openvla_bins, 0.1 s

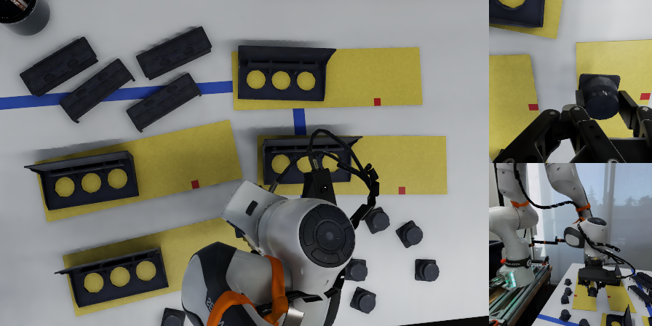R 6 113 867, -26 8 96, 18 98 -4, 40. Camera 966, 6 -5 -100

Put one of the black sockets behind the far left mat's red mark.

113 114 133 128 127 126 3
